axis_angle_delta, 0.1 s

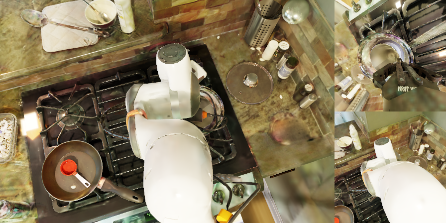R 477 -177 131, -5 -11 -99, 35 93 -12, 3. Camera 145 -30 1041, 35 -10 -93, -27 -96 0

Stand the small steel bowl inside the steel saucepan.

position: 0.0 0.0 0.0; rotation: -0.24 0.22 0.95 0.1; gripper: 0.0
